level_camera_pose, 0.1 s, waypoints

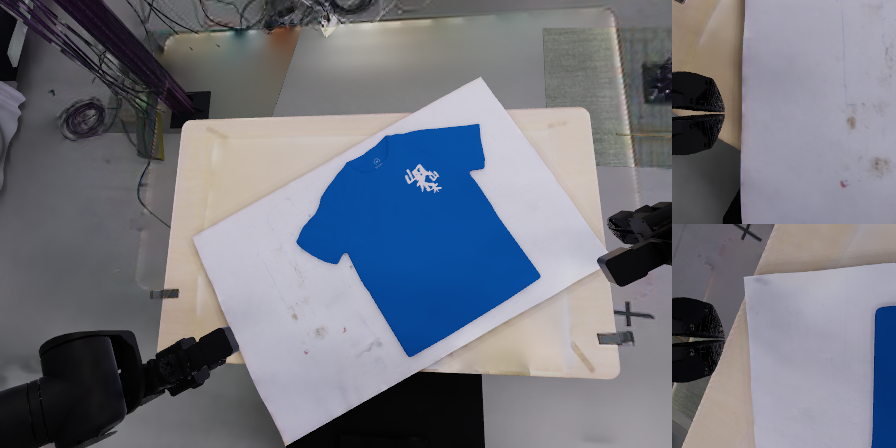R 459 810 152, 2 97 25, -48 -21 85, 0. L -338 811 -93, 8 99 9, 45 4 -89, 0. Camera 881, -12 97 20, 99 12 0
R615703288502597525452479585000 L416703227508599509545504411000

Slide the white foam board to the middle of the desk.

R616703288502597525453479586000 L416703225508599509545504411000
